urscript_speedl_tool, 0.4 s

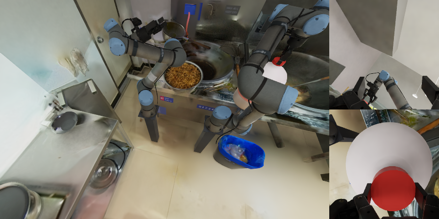R 739 566 731, 0 100 0, 58 0 81, 67. L -3 345 808, 89 -45 12, -17 -57 -81, 87. Camera 1016, -2 84 54, 100 2 0

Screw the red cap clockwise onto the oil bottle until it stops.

speedl(in_tool([-0.001, -0.001, 0.000, 0.00, 0.00, 0.01]), a=5) # right
rq_move(0) # right
speedl(in_tool([0.000, 0.000, 0.000, 0.00, 0.00, 0.00]), a=5) # left
rq_move(0) # left
